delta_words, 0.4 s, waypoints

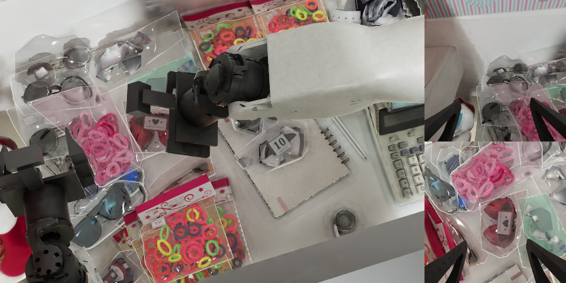R -62 891 272, -46 89 0, 1 0 100, 77. L -254 838 225, -28 34 90, 96 4 28, 89. Camera 982, 0 96 26, 100 0 0

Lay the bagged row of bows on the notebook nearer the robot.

R left 30 down 43 away 4 tipaway 0 close 13 L right 2 up 1 away 2
